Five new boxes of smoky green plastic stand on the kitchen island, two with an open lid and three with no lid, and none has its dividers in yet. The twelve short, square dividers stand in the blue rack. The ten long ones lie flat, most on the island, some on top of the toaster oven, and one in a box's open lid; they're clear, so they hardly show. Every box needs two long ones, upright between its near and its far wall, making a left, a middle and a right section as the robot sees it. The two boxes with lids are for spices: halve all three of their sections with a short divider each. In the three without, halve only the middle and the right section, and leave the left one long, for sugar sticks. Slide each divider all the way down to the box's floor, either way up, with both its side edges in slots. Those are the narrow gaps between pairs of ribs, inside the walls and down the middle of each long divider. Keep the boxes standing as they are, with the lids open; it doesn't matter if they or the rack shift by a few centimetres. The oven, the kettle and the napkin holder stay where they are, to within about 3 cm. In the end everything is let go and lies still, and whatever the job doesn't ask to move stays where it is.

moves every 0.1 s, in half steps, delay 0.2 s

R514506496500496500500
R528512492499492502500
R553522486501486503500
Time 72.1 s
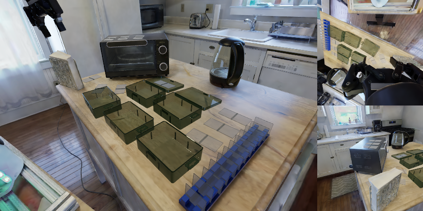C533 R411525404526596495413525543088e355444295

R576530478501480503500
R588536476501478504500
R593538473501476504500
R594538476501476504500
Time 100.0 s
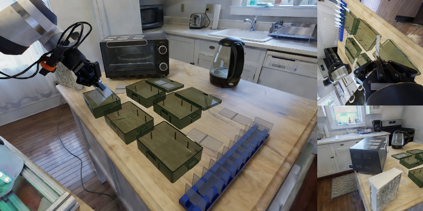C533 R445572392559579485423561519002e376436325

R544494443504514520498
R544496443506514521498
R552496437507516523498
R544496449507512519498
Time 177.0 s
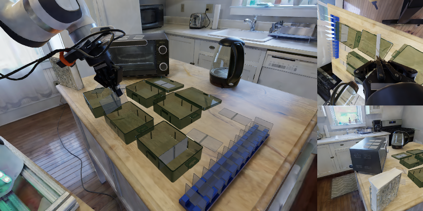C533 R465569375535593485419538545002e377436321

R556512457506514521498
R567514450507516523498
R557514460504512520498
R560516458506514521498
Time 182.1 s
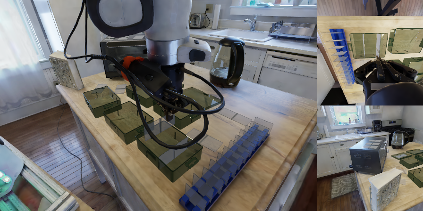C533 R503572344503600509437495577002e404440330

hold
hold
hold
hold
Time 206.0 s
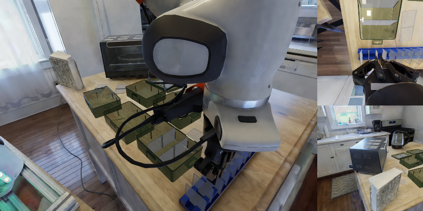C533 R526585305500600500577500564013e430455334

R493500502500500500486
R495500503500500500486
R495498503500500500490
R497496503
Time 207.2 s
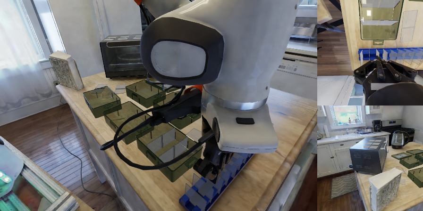C533 R525585306500600500577500564002e429455333

hold
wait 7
R501488498
R501476498
R501442498
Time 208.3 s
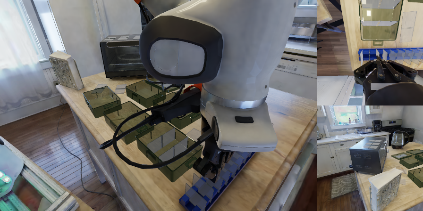C533 R525585306500600500577500564002e428454333

R498412499
R495386503
R492372504
R477390518
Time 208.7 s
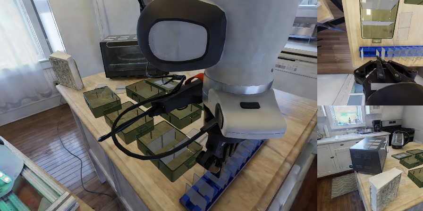C533 R526576305502600499576499564002e424451333

R462414532
R446462552503502505498
R433502565501502504498
R424530568501502504498
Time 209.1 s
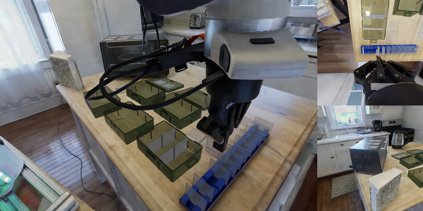C533 R524560309503600500576498564002e416446330

R444528545
R446530544
R448530544
R447530548
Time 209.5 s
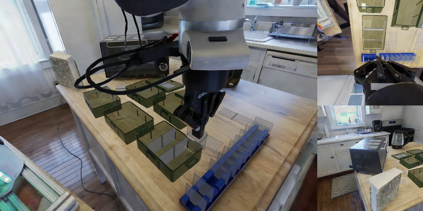C533 R516564319501600501576499564002e410443330

R452526545500504500498
R457520541
R464516533
R471512526
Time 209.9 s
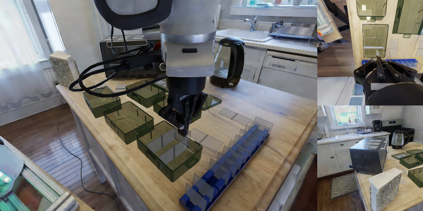C533 R509569326501600501577499564002e407442330

R476510522
R479508519
R482508515
R485506514
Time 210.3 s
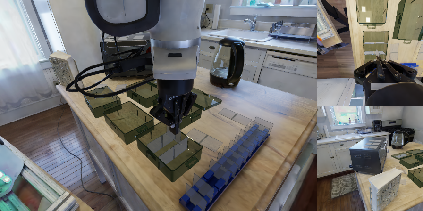C533 R505571330501600502577498564002e405441329

R487506513499502497498
R487506513
R488504511
R492502506
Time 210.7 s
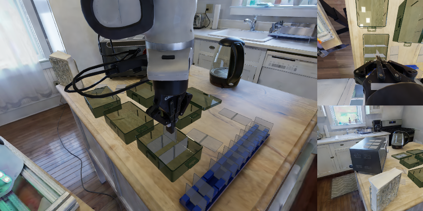C533 R503572332501600502577498564002e404440329

R495500503
hold
hold
hold
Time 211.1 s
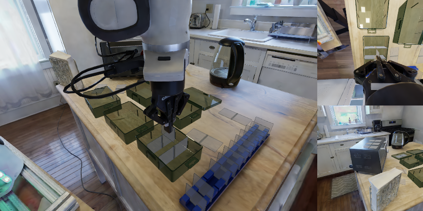C533 R502573333502600502577498564002e403440329

hold
hold
hold
R501500496
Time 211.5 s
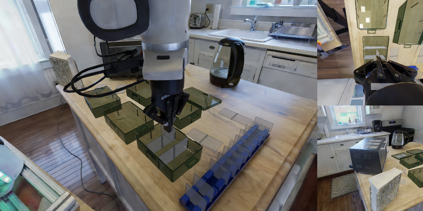C533 R502573333502600501578498563002e403440329

hold
hold
hold
hold
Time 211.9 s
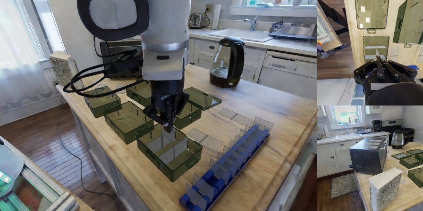C533 R502573333502600501578498563002e403440329

hold
R500502500500504500498
R500504500500508500498
R500504500500508500498
R500504500500506500498
R500504500
R500504500
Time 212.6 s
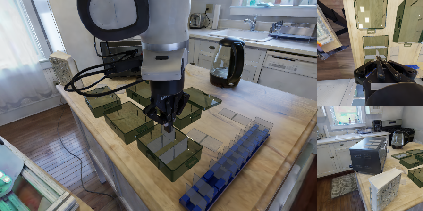C533 R502573333502600501580498561002e403440329

R500504500
R500504500
hold
hold
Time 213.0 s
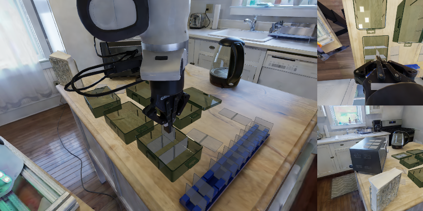C533 R502573333502600501580498560002e403440329

R502504501
R502506501
R502506501
R502506501
R502506501
R502506501
R502504501
R501504503
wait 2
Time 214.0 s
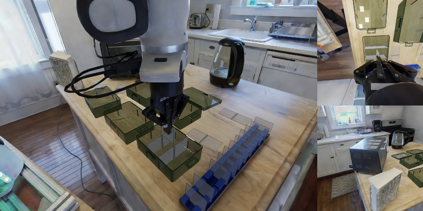C533 R502574333502600501580498560002e403440329

hold
R503498503
hold
hold
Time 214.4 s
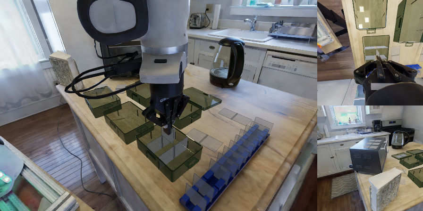C533 R502574333502600501580498559002e404440329

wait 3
R503500499
R501504498
R501504498
R501504498
hold
hold
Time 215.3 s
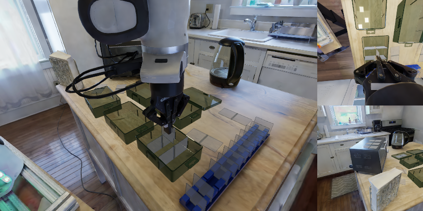C533 R502574333502600501580498560002e404440329

R501502498
R501504498
R501506498
R501506498
R501506498
R500506500
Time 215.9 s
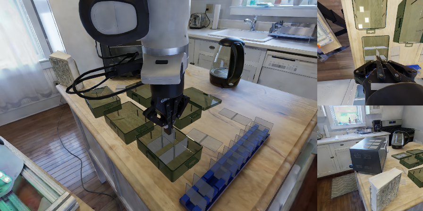C533 R502575333502600501580498560002e404441330

R500506500
R500506500
R500506500
R500504500
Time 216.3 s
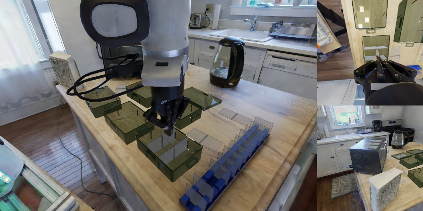C533 R502576333502600501580498560002e405441330

hold
hold
hold
hold
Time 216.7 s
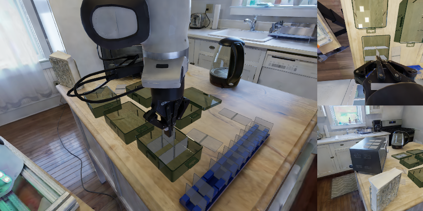C533 R502576333502600501580498560002e405441331

R499502502
R497506501
R498508499
R499510497
R499510497
R499510497
R499510497
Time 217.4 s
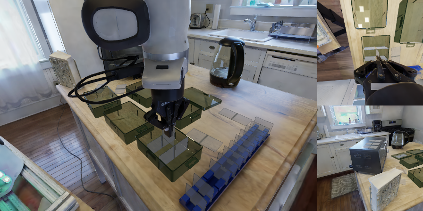C533 R502577333502600501580498560002e406441331

R497510497
R497510497
R497512497
R497512497
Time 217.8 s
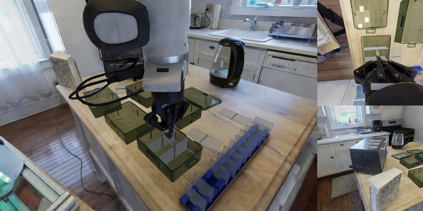C533 R502578333502600501580498560002e407442332

R497514497
R497514497
R497514497
R497514497
